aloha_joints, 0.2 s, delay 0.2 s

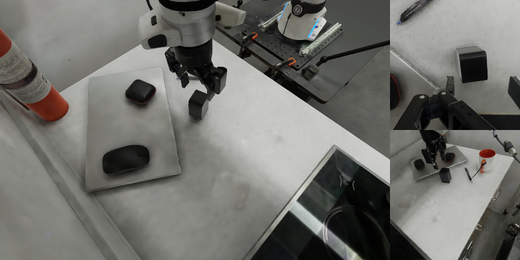R joints -4 24 10 -99 -1 119 -7, 633 72 116, -7 5 -100, -23 97 6, 68. Camera 861 312 530, -32 -35 -88, -74 67 0
[-0.069, 0.415, 0.183, -1.736, -0.020, 2.082, -0.127, 0.82]

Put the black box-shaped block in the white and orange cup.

[-0.060, 0.362, 0.186, -1.852, -0.081, 2.207, -0.202, 0.81]
